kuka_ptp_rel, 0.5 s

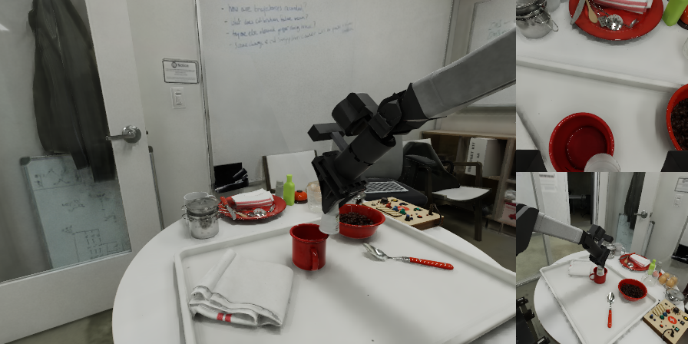R joints 5 141 112 -18 0 0, 602 51 154, 69 6 -73, 8 -100 0, 32. Camera 223 437 376, 85 -45 -25, -48 -88 -3

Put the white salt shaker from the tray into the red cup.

PTP_REL {A1 0.68, A2 4.64, A3 7.68, A4 -3.12, A5 -0.16, A6 0.03}
GRIP(21.8)
